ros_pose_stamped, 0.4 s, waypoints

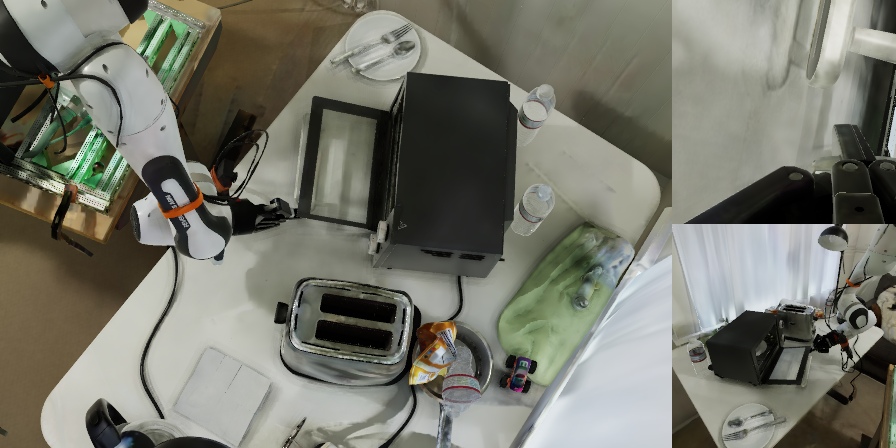R 461 -105 52, 67 53 -52, 42 31 85, 0. Camera 719 -508 1449, -12 28 -95, 92 38 0
pose: {position: {x: 0.4606, y: -0.1052, z: 0.0521}, orientation: {x: 0.388, y: 0.781, z: 0.442, w: 0.210}}
gripper: {position: 0.0000}

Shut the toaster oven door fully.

pose: {position: {x: 0.5076, y: -0.0864, z: 0.1401}, orientation: {x: 0.378, y: 0.779, z: 0.450, w: 0.216}}
